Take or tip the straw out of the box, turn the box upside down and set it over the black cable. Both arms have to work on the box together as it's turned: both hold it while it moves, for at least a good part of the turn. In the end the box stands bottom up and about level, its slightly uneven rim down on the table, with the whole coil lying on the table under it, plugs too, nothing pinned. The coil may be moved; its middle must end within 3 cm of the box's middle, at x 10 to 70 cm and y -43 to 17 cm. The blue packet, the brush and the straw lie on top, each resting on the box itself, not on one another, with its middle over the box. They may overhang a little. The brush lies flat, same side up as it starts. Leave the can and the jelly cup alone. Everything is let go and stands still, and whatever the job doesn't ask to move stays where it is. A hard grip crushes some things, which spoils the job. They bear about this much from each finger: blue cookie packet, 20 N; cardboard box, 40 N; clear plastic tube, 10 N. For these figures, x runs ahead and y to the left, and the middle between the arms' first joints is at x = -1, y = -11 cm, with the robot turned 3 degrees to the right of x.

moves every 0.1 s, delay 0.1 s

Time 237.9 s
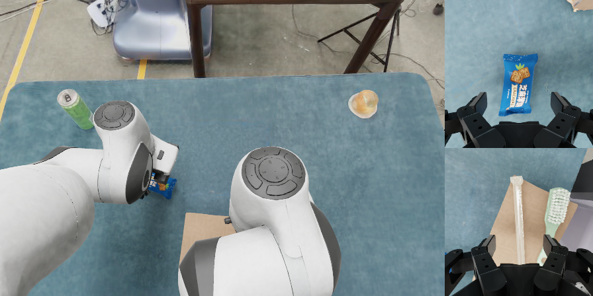C566 R515660267500600494530495405071e552552166 L454698310500600499473499404085e449557224

R538468499499510500508 L500503499500501500500
R541469500499511500500 L499506500500503500500
R542470500499512500500 L499508501500504500500
R532476499499510500500 L499508502501505500500
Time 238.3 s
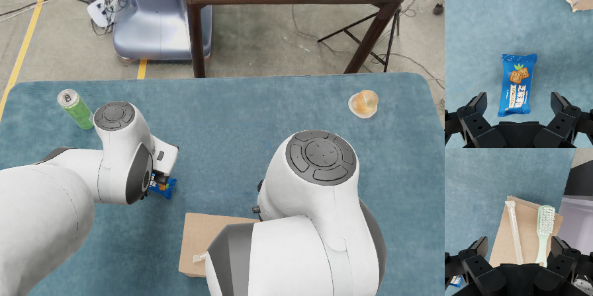C566 R526652269500600494520495402085e552554160 L454698309500600499473499404085e449557224

R532476499499510500500 L499513504501506500500
R533475499499511500500 L499519505501507500500
R537472500499512500500 L499524507501508500500
R530476499499510501500 L499524508501507499500
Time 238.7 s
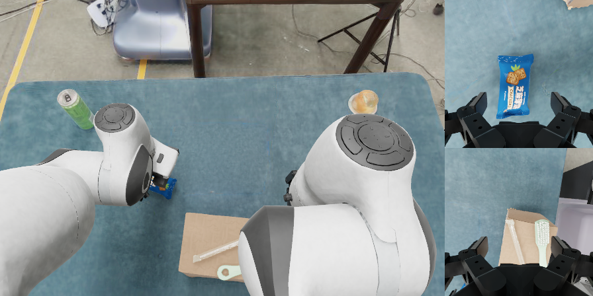C566 R537646271500600495509495401085e552555158 L454699308500600499469498405085e449557225

R529476499499509501500 L500526508501505499500
R526478498499508501500 L500527509502503499500
R524480498499508500500 L500526509
R521482497498507501500 L501524509
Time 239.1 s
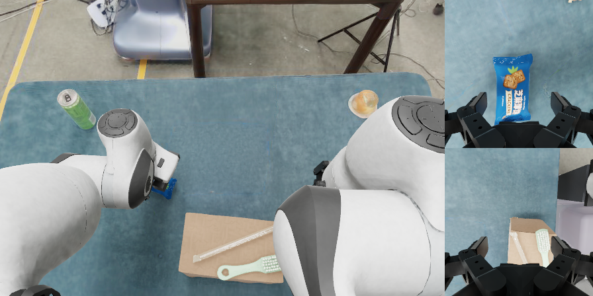C566 R546640272499600495500495400085e551555157 L454704308499600498466498406085e450558228

R517484497498506501500 L501522509
R513487496498504501500 L501519509
R511488496499503501500 L502517509
R509490495499503501500 L502516510
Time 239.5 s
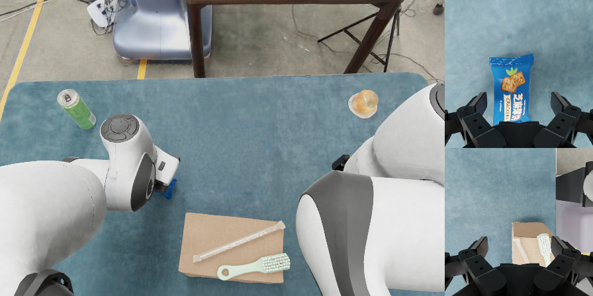C566 R551636273499600495494495400085e550555157 L453707308499600499466498406085e450560231

R508490495499503501500 L502516510
R508490495498503501500 L502517510
R509489495498503501500 L502517510
R508490495 L502517510
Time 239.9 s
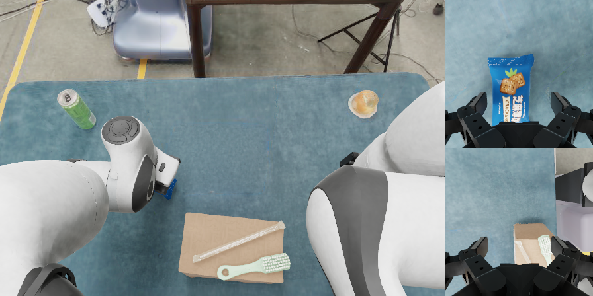C566 R553635273499600495491495401085e550555157 L453709308499600499466499406085e450561232

R505492495 L502515510
R503494495 L502513511
R501495495 L502511511
R501495495 L502511511
